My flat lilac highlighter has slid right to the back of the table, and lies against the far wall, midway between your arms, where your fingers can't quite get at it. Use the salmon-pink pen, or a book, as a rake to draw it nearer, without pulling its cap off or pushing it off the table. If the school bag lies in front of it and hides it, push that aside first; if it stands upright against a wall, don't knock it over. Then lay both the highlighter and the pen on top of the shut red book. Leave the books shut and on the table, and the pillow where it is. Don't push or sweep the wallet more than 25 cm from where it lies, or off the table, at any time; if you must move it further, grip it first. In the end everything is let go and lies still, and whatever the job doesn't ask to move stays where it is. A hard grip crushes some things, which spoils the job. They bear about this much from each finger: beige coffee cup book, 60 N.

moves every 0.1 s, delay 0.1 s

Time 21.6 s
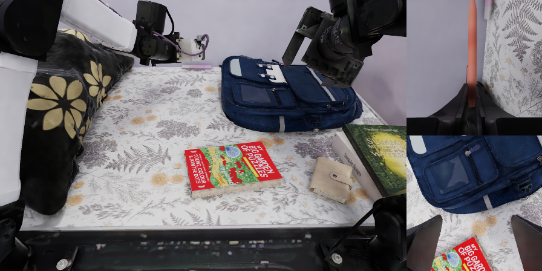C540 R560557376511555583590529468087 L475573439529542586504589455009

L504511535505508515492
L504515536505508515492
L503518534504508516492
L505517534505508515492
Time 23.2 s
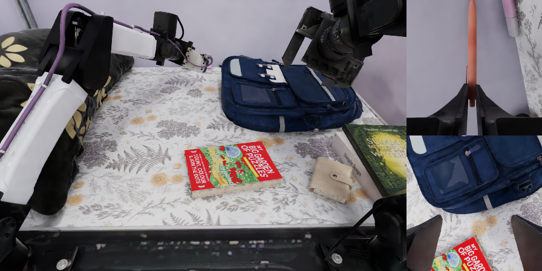C540 R560557376511555583590529468087 L481580467532538587467590472009

L495512502
L495511502
L495511502
L496511502
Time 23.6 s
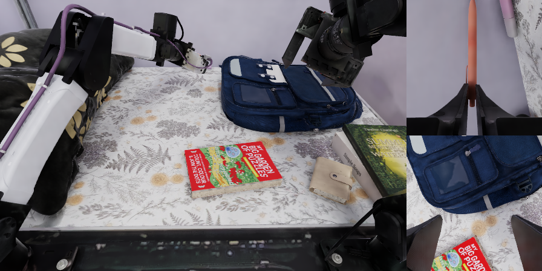C540 R560557376511555583590529468087 L481581467532539586466590472009

L497508501
L499504501
L501498500
L502496500
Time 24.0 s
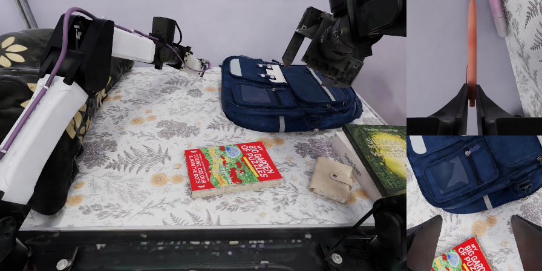C540 R560557376511555583590529468087 L480584467531541586466589470009

L502496500
L501496500
L501497500
L501498500
L501498500
L501498500
L501498500
L501498500
L501498500
L501498499
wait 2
L500506504
L500513508
L500520510498500501492
